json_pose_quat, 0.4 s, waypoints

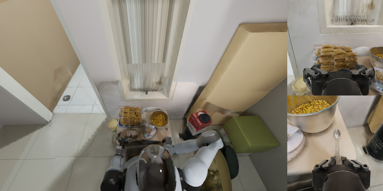R 405 -202 15, 62 -12 -77, -19 -98 0, 16. L 417 209 184, 95 -13 -29, -14 -99 -2, 102. Camera -66 34 1312, 64 -1 -77, -3 -100 -2
{"right": {"position": [0.405, -0.202, 0.015], "rotation": [0.033, 0.937, -0.089, 0.335], "gripper": 0.016}, "left": {"position": [0.417, 0.209, 0.184], "rotation": [0.036, 0.801, -0.063, 0.594], "gripper": 0.102}}

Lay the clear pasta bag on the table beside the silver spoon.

{"right": {"position": [0.427, -0.150, 0.069], "rotation": [0.029, 0.949, -0.161, 0.269], "gripper": 0.046}}
